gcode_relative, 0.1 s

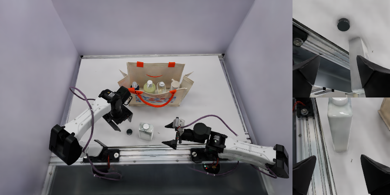R 84 -52 132, 24 94 -25, 97 -24 0, 85. L 142 173 131, 0 1 -100, 71 -70 -1, 70. Camera -167 50 963, 50 0 -87, -1 -100 0

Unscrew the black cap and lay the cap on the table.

M2
